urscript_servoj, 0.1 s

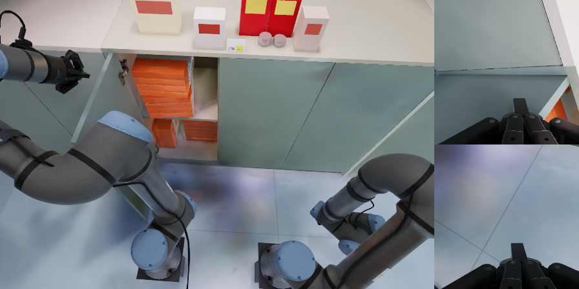R joints -133 -135 -142 2 123 287, 254 -448 233, 32 45 -83, 51 -82 -24, 0. L joints -26 -103 -56 -278 -50 175, 454 463 892, 66 -14 -74, 65 -40 65, 0. Camera -111 7 1454, 51 3 -86, 7 -100 0
servoj([-2.3205, -2.3620, -2.4740, 0.0409, 2.1478, 5.0072]) # right
rq_move(254) # right
servoj([-0.4575, -1.8007, -0.9718, -4.8576, -0.8686, 3.0610]) # left
rq_move(254) # left

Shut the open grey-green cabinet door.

rq_move(255) # right
servoj([-0.4612, -1.7910, -0.9949, -4.8422, -0.8692, 3.0573]) # left
rq_move(255) # left
